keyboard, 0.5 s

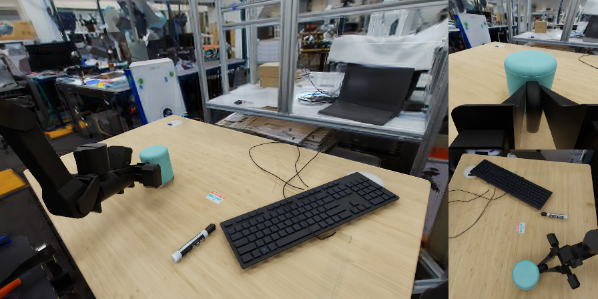R -273 337 569, 24 26 93, 97 0 -25, 15. Camera 430, -4 47 88, 100 9 0

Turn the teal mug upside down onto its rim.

> d1 f7 x15
